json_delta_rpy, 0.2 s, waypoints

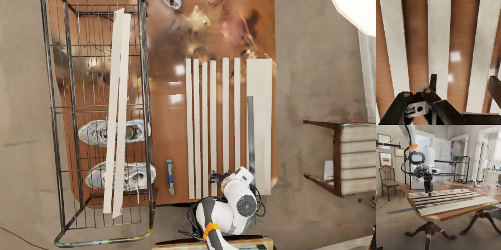R 474 -14 31, 5 1 -100, -1 100 1, 70. Camera 792 244 1122, -9 -9 -99, 0 -100 9

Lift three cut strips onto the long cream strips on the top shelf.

{"arm": {"position": {"x": 37.5, "y": 23.4, "z": -4.0}, "rotation": {"roll": -1.1, "pitch": 1.1, "yaw": 0.9}, "grip": 0.83}}
